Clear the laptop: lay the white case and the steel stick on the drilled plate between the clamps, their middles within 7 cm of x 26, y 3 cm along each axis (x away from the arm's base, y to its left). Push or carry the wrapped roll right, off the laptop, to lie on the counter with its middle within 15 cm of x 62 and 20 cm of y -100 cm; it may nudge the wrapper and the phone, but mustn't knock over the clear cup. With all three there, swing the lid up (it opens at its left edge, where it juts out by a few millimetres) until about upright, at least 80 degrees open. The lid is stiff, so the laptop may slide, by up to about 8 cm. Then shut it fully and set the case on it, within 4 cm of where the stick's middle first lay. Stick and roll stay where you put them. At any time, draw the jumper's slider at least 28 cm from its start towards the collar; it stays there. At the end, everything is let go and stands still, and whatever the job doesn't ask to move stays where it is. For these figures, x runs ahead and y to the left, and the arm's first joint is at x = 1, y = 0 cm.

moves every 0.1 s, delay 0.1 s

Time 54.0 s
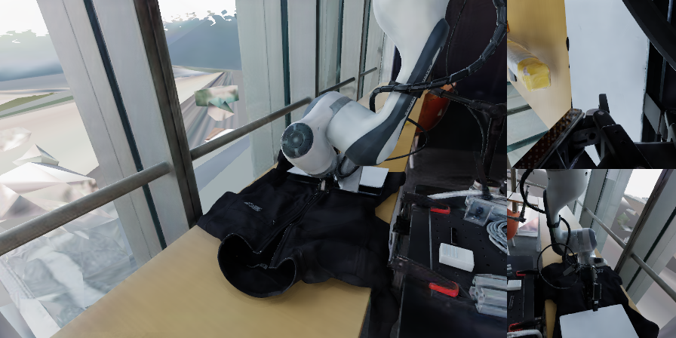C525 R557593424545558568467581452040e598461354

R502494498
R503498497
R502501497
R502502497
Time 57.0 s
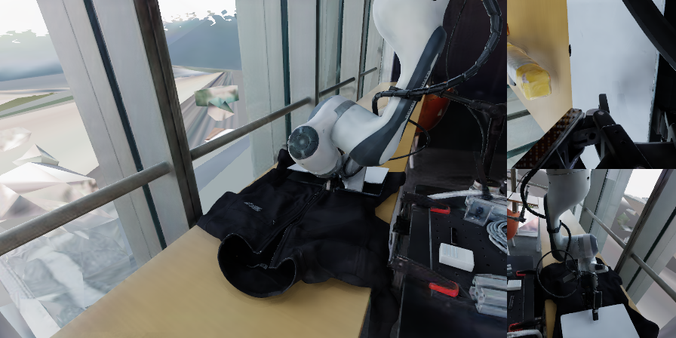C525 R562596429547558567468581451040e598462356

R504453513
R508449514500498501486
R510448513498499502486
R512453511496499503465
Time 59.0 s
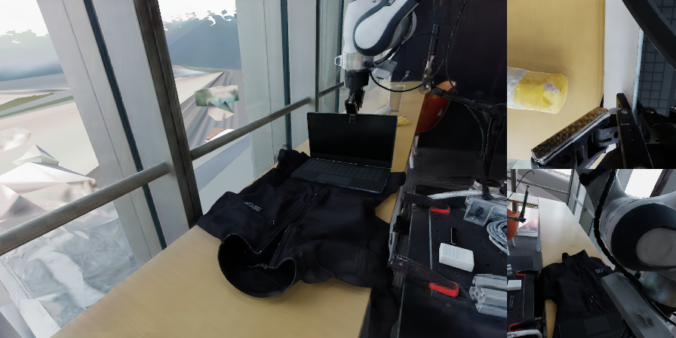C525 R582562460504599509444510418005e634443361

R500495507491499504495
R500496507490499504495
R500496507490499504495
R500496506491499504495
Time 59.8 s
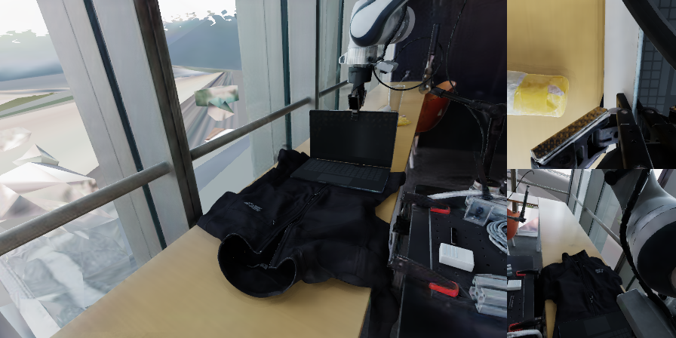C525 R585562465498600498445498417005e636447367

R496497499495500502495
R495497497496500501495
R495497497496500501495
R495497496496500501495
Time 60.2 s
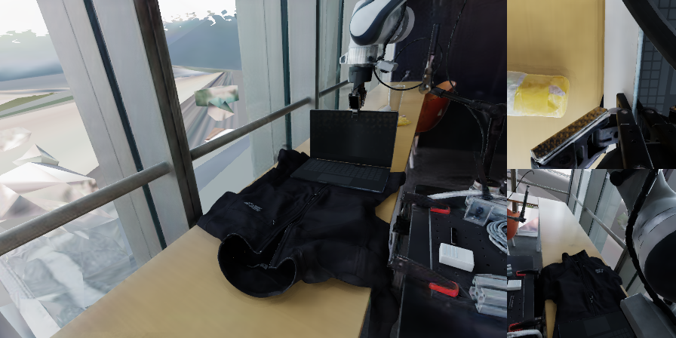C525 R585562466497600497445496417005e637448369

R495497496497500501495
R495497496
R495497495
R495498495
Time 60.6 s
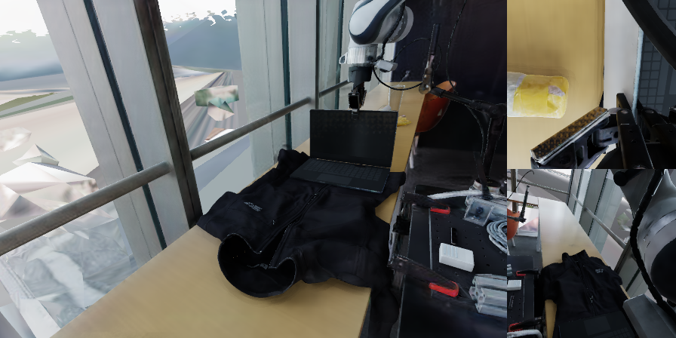C525 R585562466497600495445494417005e637449369

R497498495
R499498497
R501499498
R502499499
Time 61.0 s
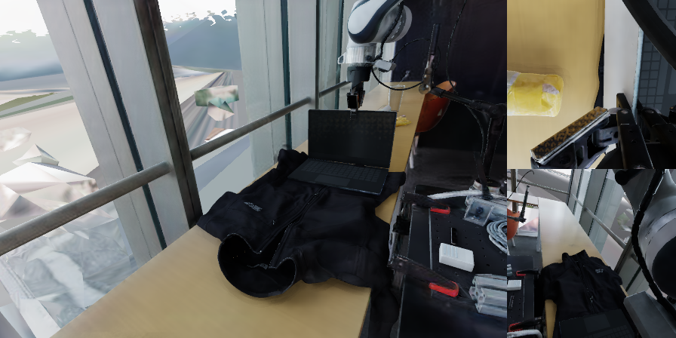C525 R584562465496600494445492417005e637449369

R502499499
R499501494507500495495
R496503489514500491495
R491506482521500487495
R488509475526501484495
R484512470528501484495
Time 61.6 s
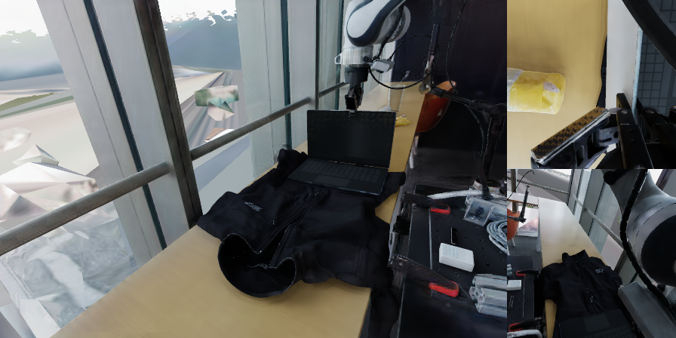C525 R582561462504600502446504416005e634446366

R482514467528500485495
R480516464524500489526
R479517462520499492526
R483515469515499496524
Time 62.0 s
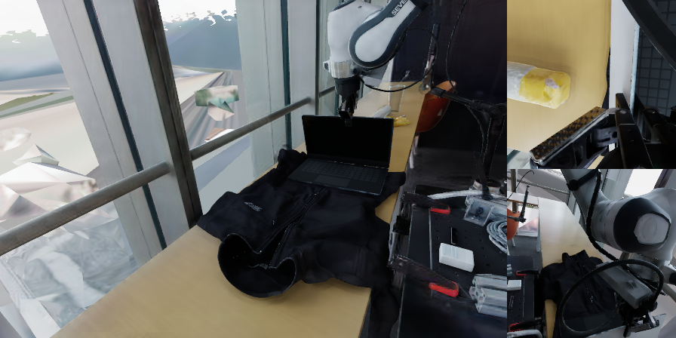C525 R575564453521594525449532421012e628442357

R483517469510499500523
R483518469506499502514
R486516473504499503506
R484522472499499506500
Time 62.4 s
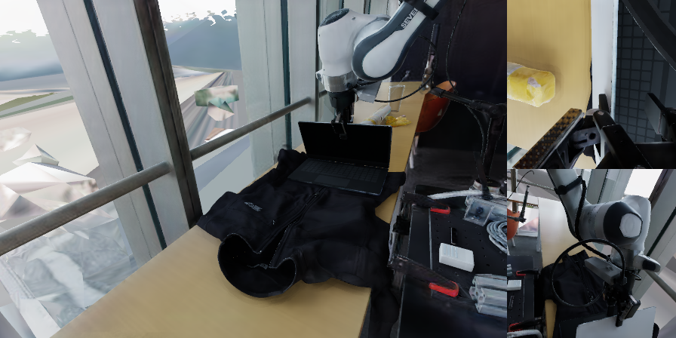C525 R570568443525592531450539423040e624442354

R482528470495499508500
R484528473494499509500
R483536473490499511500
R482542473487498512500
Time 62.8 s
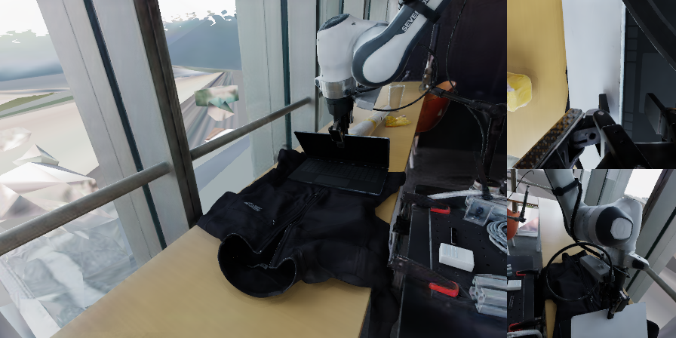C525 R565573436521594526447533422040e623442354

R485540478488498511500
R486545482488498512500
R487548485488498512500
R489545488489498511500
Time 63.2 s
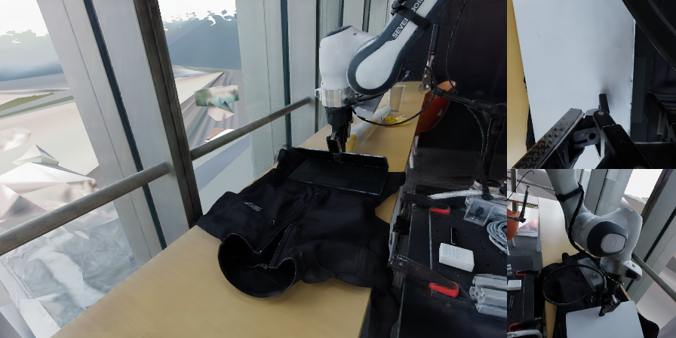C525 R561582429512598512445517418040e623445358

R492544492491498510500
R493540497494499508500
R493535500495499507500
R493529501497499506500
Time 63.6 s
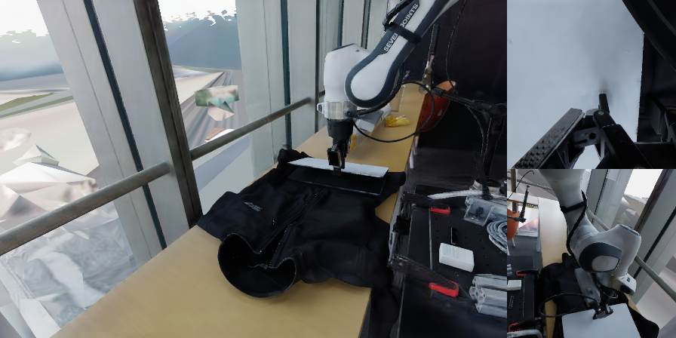C525 R560593425505600502444504417040e623450364

R493525503499499505500
R494522504500499505500
R494520503501499504500
R495518503501499504500
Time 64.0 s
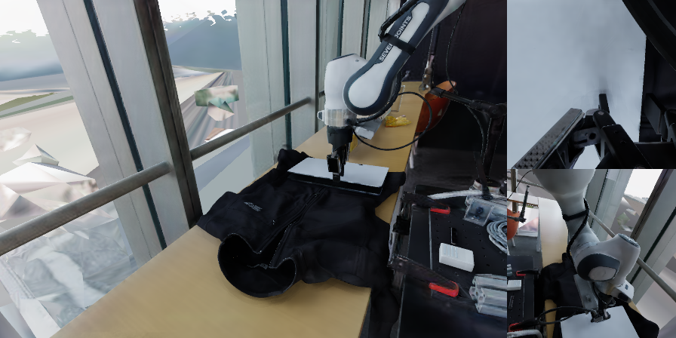C525 R560598425503600498444500417040e622453368

R495517504501499504500
R496517504502499503500
R496518504502499503500
R497517504502499503500
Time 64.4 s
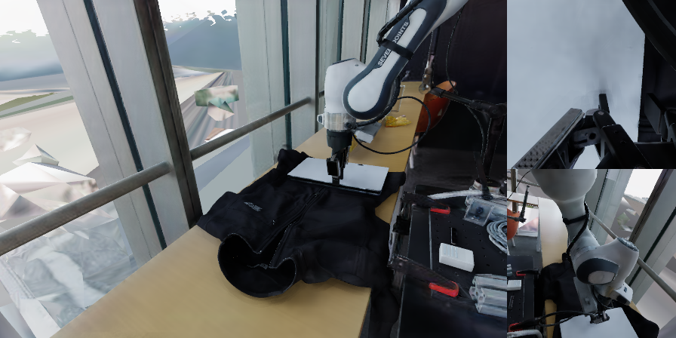C525 R559601424502600498444499417040e622454369

R497515505502499503500
R498512505502499502500
R498510505503499502500
R499510505503499502500
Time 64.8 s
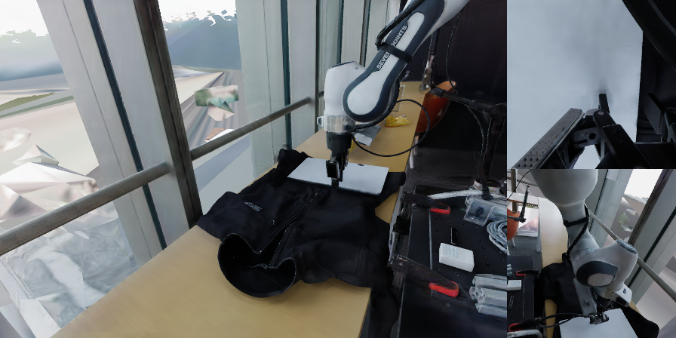C525 R559602424502600497444499417040e622455370

R499510505503499502500
R500510504502499502500
R501509501
R502509500
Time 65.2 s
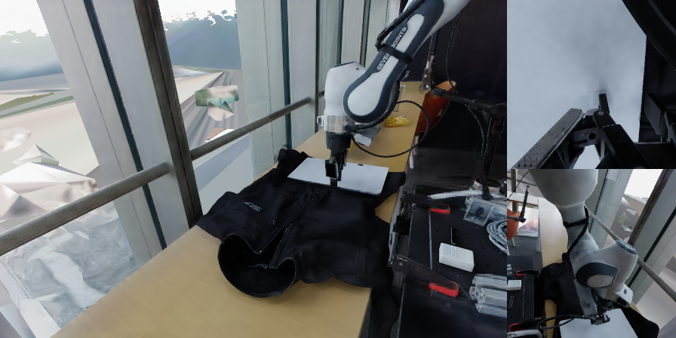C525 R558602426500600499444499417040e622456371

R502509499
R501503498
R500496498
R491489494501500500488
R482481490501501500488
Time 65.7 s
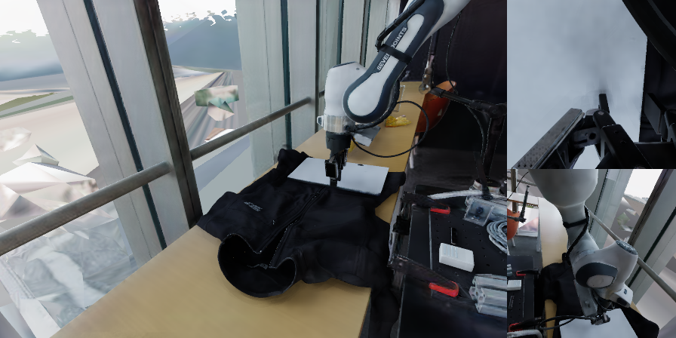C525 R558602426500600499444499417039e621456370

R469484484501502500469
R461488478500505499478
R466495479500506498474
R473502483499505498483
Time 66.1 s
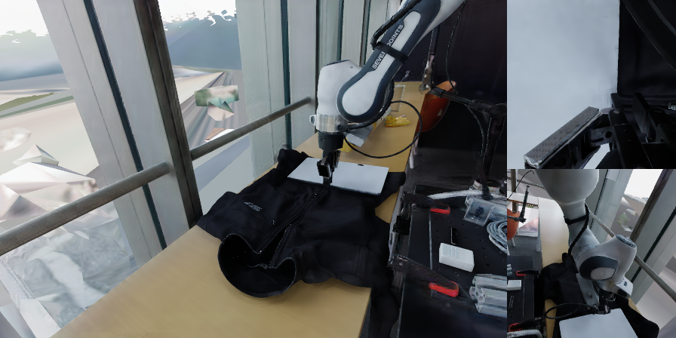C525 R549600422498600500444499417012e619456369

R486508491499504498493
R495511497499504498500
R500509501500504498500
R500505502500504498500
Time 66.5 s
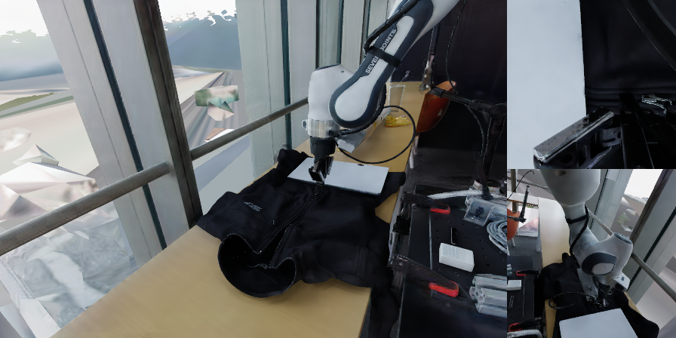C525 R544603418499600499443498418000e615458369

R498501501501503499500
R497498501501503499500
R498498500501503499500
R498498500
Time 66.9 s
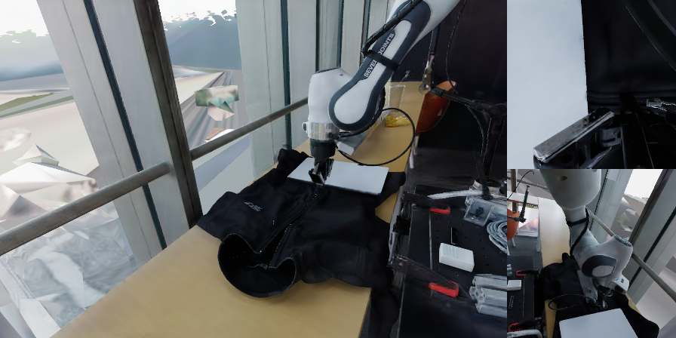C525 R544604419499600499443498418000e615459369

R498498500
R498498500
R499498500
R500498500
R501498501
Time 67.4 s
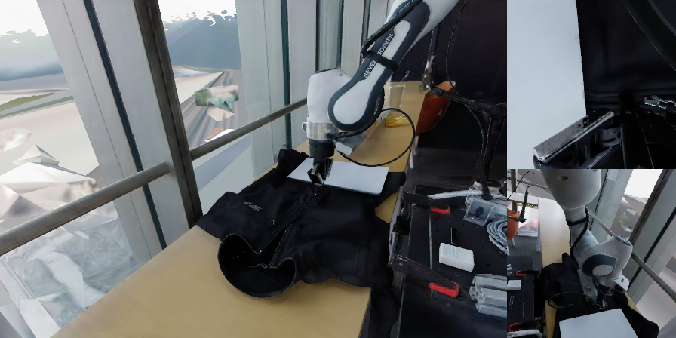C525 R544604418499600499441499419000e614459369

R501498501
R502498501
R502498500
R502498500
R502499500
R502498500
R501498500
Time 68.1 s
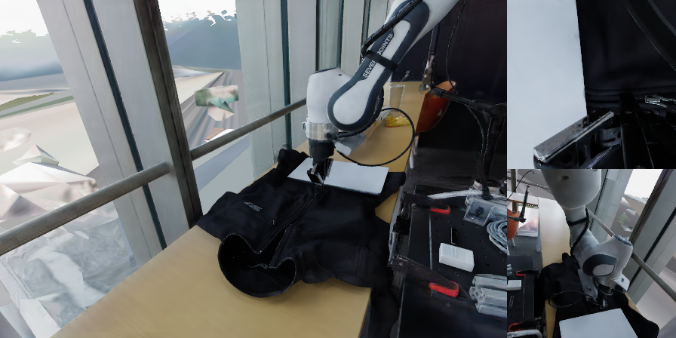C525 R544604419499600499440499420000e614459369

R501498500
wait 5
R498499495
R496500491
R494500487
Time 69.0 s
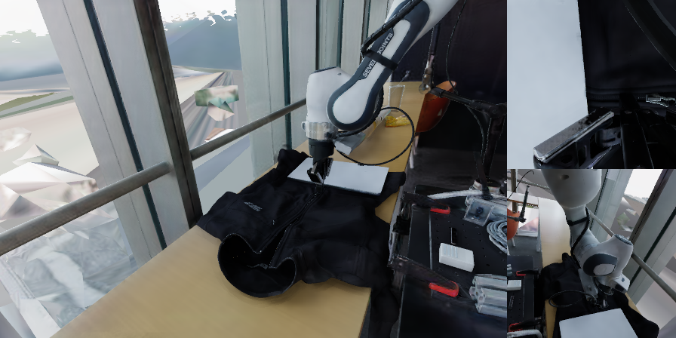C525 R543604419500600500440500420000e614459369

R492501483
R490500480
R489500477
R486500473
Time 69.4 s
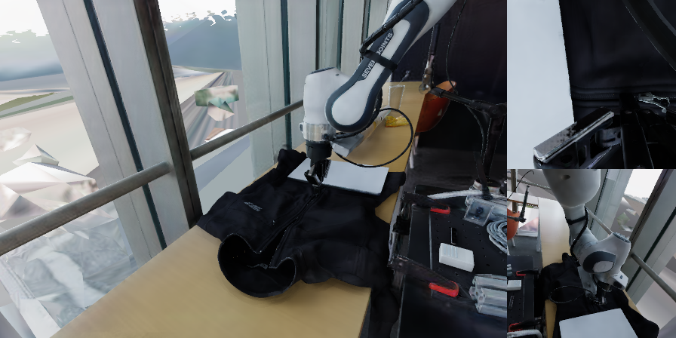C525 R541604415500600500440500420000e612459367

R484500469
R482500466
R481500465
R478499462
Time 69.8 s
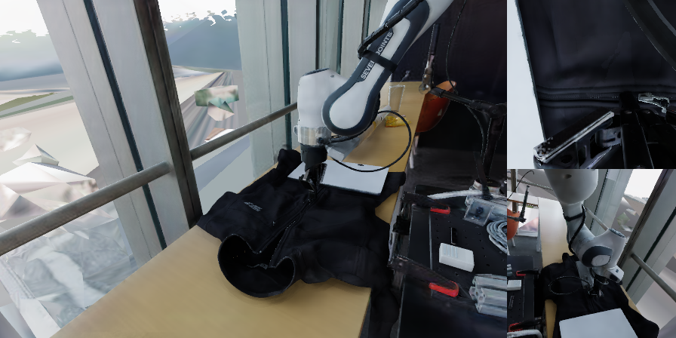C525 R535604407500600499440500420000e609459364

R476499459
R483500468
R482500467
R481500466
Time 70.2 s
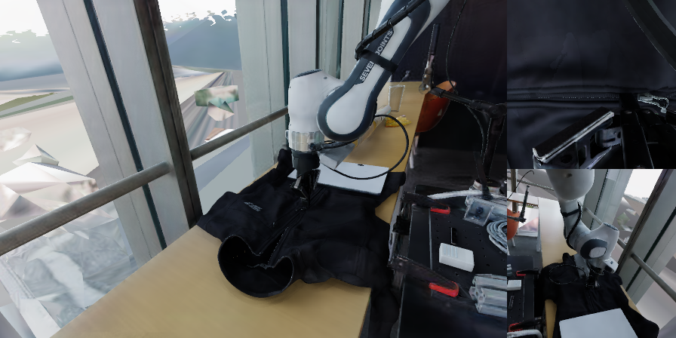C525 R528603398500600500441500420000e606458361

R486500474
R483500470
R480500467
R484500474
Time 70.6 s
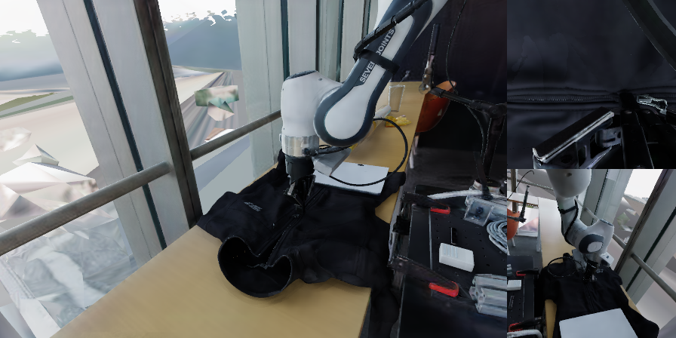C525 R522603389500600500440499420000e603458358

R481500471
R478500468
R482501475
R479502471
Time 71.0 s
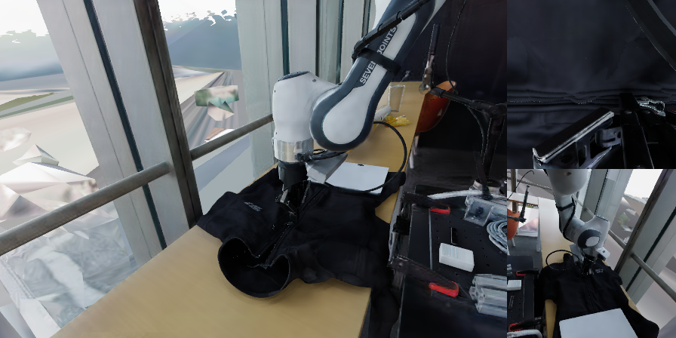C525 R517602381500600500441500420000e601458355

R476503468
R481504476
R478505472
R475506469
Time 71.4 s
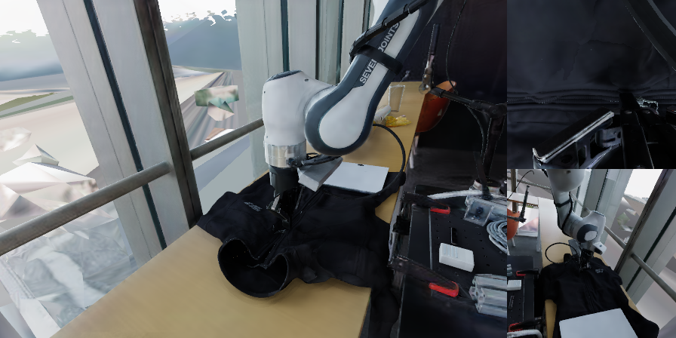C525 R512601373500600500441500420000e598458351

R479508476
R477509474
R478510475
R478510476
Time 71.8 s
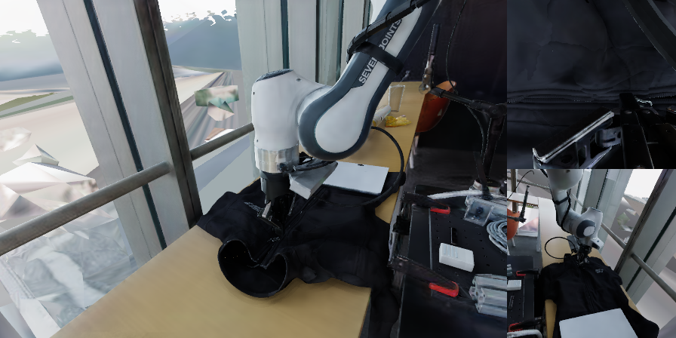C525 R506600365500600500441500420000e595459347

R482510482
R484511484
R486511486
R487510488
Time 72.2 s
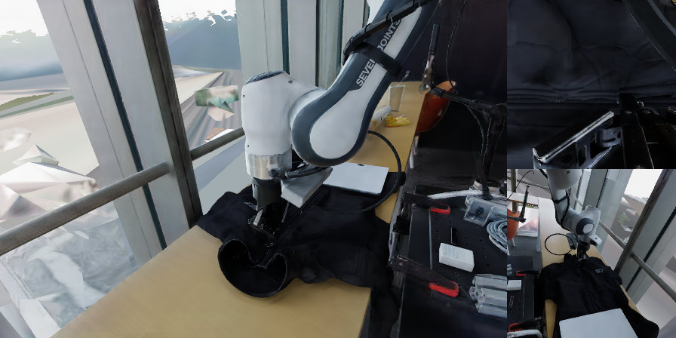C525 R502600360500600500441500419000e593460346

R487510488
R488510489
R488510489
R488510489
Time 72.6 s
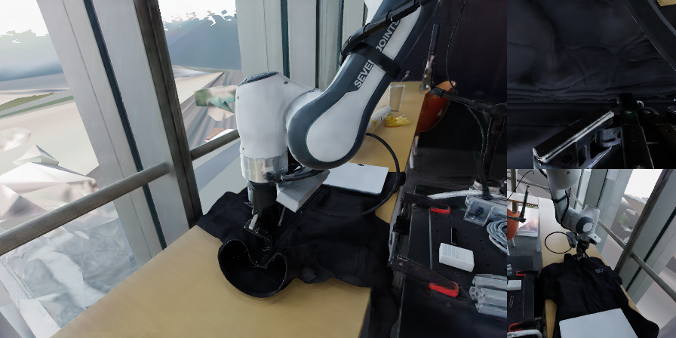C525 R500600357500600500441500420000e592461345

R488510489
R490510492
R492510494
R493510496
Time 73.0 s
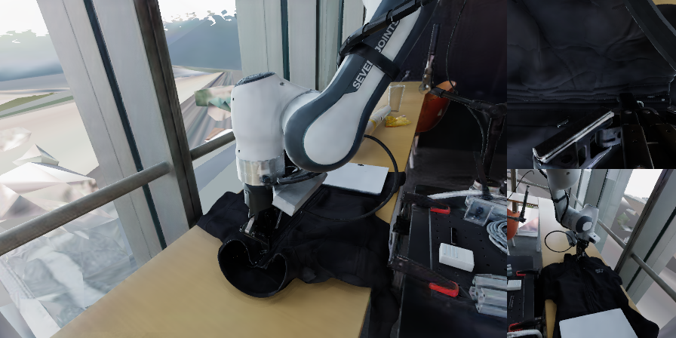C525 R499600355500600500441500419000e591462344

R494510497
R496510498
R497510498
R499509499
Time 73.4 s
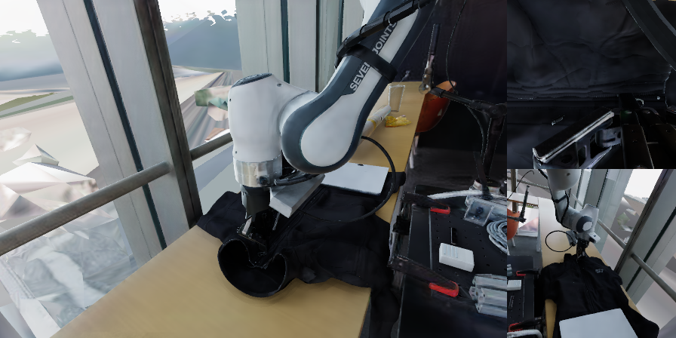C525 R497600354500600500441500419000e591462343

R500509499
R501509499
R501508499
R502508499
R502504499
R502499499
R503484500
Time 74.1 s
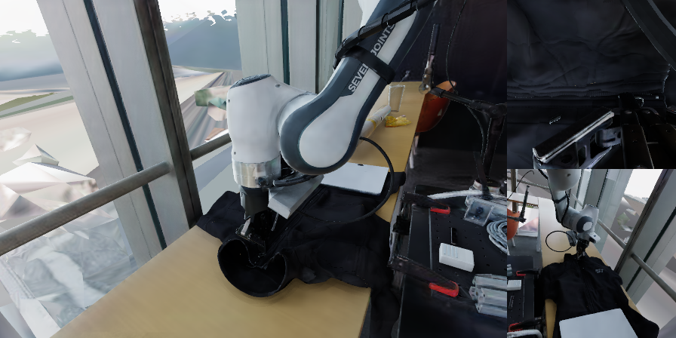C525 R497600354500600500441500419000e590463343

R505470501
R518454502
R530440503
R559446497497499498515
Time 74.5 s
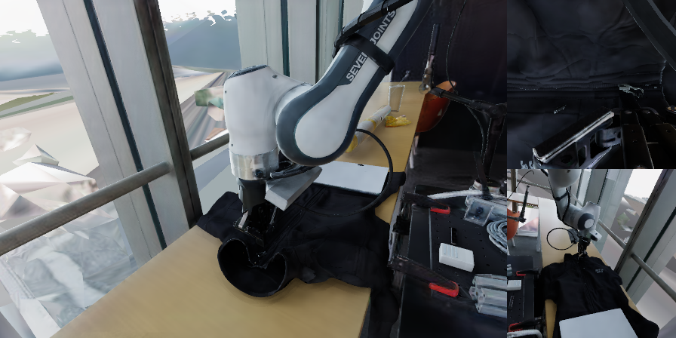C525 R496595355500600501440501420000e593460343

R585458491496498497514
R604474485496497496524
R613485482496497496515
R613489481496497498525
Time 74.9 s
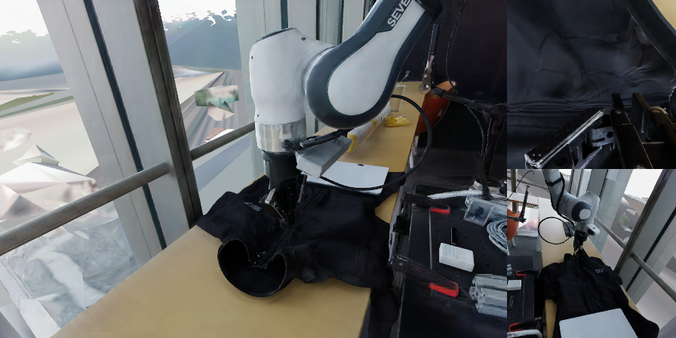C525 R514586354504600498440501420019e604447340

R611490481497497499517
R610489483497498499521
R609488484498498500513
R608490486499498500526
